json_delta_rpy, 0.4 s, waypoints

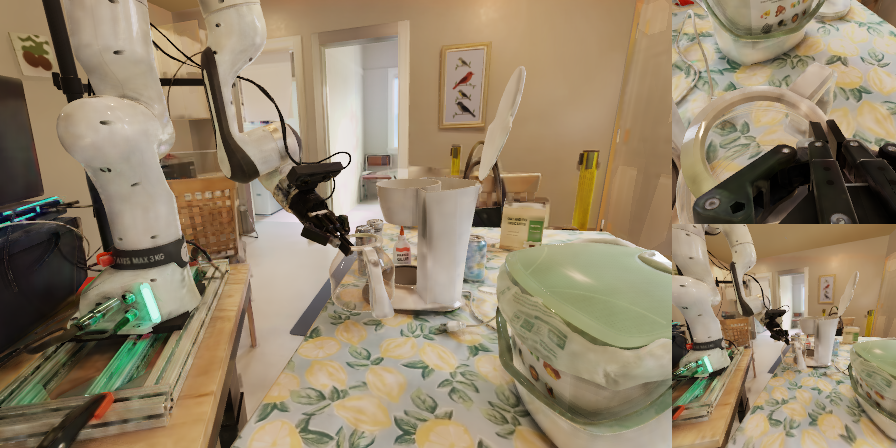R 373 9 195, 51 -68 -52, -79 -61 3, 7. Camera 276 -625 426, 11 96 -27, 99 -13 -5

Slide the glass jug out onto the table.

{"arm": {"position": {"x": -17.6, "y": -60.0, "z": -6.9}, "rotation": {"roll": 1.4, "pitch": -1.0, "yaw": -4.8}, "grip": 0.00}}
